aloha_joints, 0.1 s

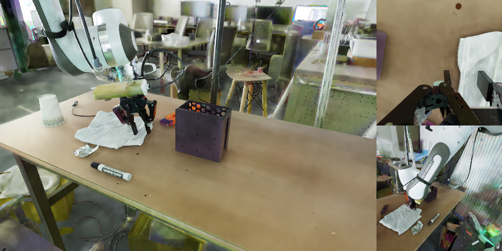R joints -2 29 12 -122 -35 148 17, 568 89 30, 7 -19 -98, -36 91 -20, 40. Camera 62 -360 388, 78 43 -45, 50 -87 2
[-0.028, 0.503, 0.216, -2.123, -0.603, 2.586, 0.297, 0.45]

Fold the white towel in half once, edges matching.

[-0.022, 0.518, 0.208, -2.116, -0.612, 2.594, 0.308, 0.41]
